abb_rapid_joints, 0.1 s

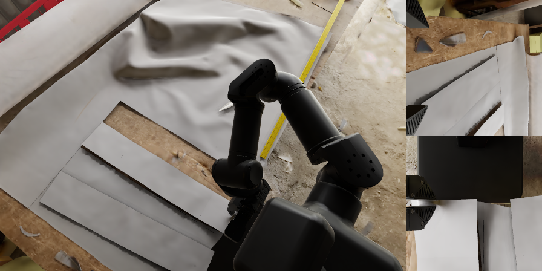R joints -89 -38 114 -147 -114 59 -46, 144 -91 53, 1 12 -99, 100 2 1, 9. L joints 30 16 37 -150 15 64 -36, 370 335 127, 78 -23 -59, -26 -97 3, 108. Camera 190 51 1034, 21 -31 -93, -84 -55 0
T_ROB_R: MoveAbsJ [-88.9,-38.2,113.7,-146.6,-114.1,59.4,-46.4], vmax, fine, tool0;
T_ROB_R: g_MoveTo 8.9;
T_ROB_L: MoveAbsJ [30.1,15.6,37.1,-149.7,15.2,63.6,-36.2], vmax, fine, tool0;
T_ROB_L: g_MoveTo 107.8;

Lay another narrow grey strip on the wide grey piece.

T_ROB_R: MoveAbsJ [-88.1,-35.0,112.6,-144.6,-115.8,58.9,-47.2], vmax, fine, tool0;
T_ROB_R: g_MoveTo 0.0;
